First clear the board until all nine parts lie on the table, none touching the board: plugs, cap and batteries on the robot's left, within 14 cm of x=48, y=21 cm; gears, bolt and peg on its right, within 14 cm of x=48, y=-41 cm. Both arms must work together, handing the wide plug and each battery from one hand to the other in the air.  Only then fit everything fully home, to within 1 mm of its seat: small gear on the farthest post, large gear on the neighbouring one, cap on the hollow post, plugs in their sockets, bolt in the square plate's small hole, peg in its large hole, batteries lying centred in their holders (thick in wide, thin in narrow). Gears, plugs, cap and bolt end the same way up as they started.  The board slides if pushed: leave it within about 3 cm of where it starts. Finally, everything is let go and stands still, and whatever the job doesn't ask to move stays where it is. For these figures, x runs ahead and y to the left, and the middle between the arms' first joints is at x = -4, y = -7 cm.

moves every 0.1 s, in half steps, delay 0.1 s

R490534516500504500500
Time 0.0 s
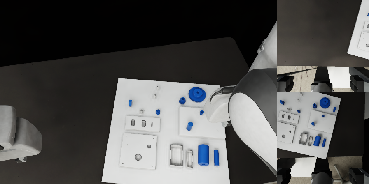C558 R557618305502600498599498515079e577562188 L433618281501600499598499519078e455562164

R479566530502508500500
R464612552502514502500
R454648564500518502500
R446668570498522502500
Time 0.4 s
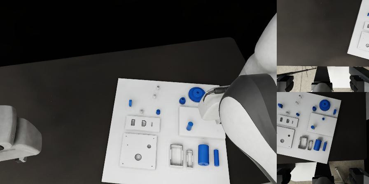C558 R555626309502600500599498512079e576560192 L433618281501600499598499519078e455562164

R443674574498522502500
R445672574497522503500
R445668574497522503500
R451652567497522503500
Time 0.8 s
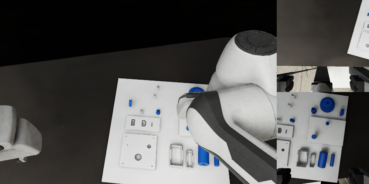C558 R548649320502600501600498503079e572554210 L433618281501600499598499519078e455562164

R456638562497520503500
R463608549497516503500
R470584543498514502500
R479552532498510502500
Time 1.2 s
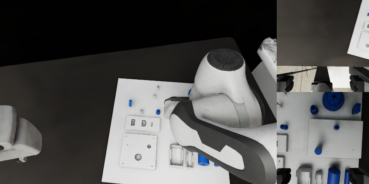C558 R543668327501600501600499495079e568553229 L433618281501600499598499519078e455562164

R487530522500506502500
R493516515
R494508509
R495506505
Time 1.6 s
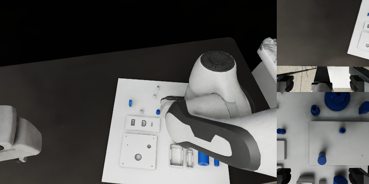C558 R541672330500600500600500493079e566553236 L433618281501600499598499519078e455562164

R495508505
R497508503
R497508503
R498506502
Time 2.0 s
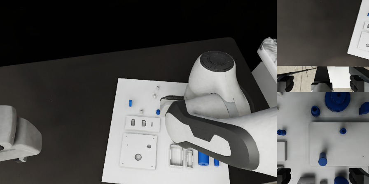C558 R541672330500600501600500492079e566553236 L433618281501600499598499519078e455562164

hold
hold
hold
hold
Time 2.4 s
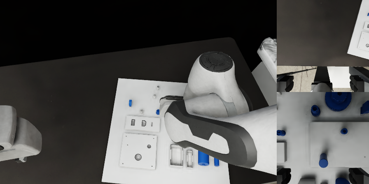C558 R541673330500600500600500492079e566554238 L433618281501600499598499519078e455562164

hold
R506524501500502500460
R511548504500502498460
R511566504500502498469
R510576500498500498491
R509566498498498498509
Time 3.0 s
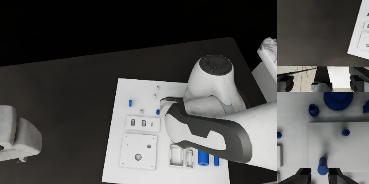C558 R541678331499600501600501490027e565554242 L433618281501600499598499519078e455562164

R507554497
R507532497
R507516497
R507506497
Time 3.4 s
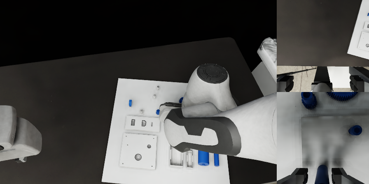C558 R541686331499600499599501490032e564556249 L433618281501600499598499519078e455562164

R507500497
R507500497
R507500497
R507500497
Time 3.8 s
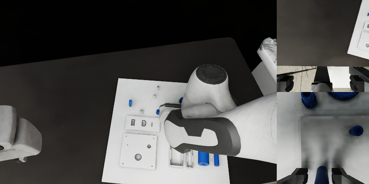C558 R541686331500600500600500491032e564556249 L433618281501600499598499519078e455562164

R505500495
R505500495
R503500497
R502498498
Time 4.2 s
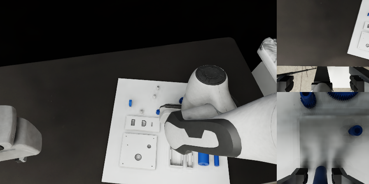C558 R542686331500600500600500491032e564556249 L433618281501600499598499519078e455562164

hold
hold
hold
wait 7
R498500498500500500468 L517514514
